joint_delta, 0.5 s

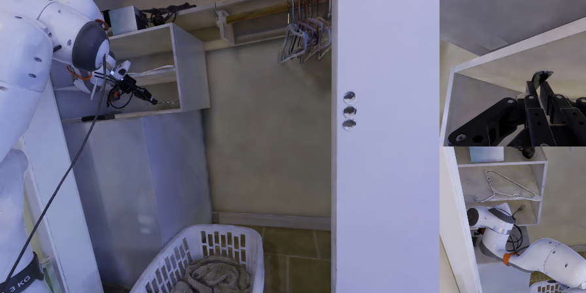R joints 152 -31 -91 -99 -84 106 88, 608 379 869, 77 -13 -63, 17 99 0, 12. Camera 63 -589 835, 69 69 -20, 69 -72 -10

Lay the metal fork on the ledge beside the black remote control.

R381489598421493567465489
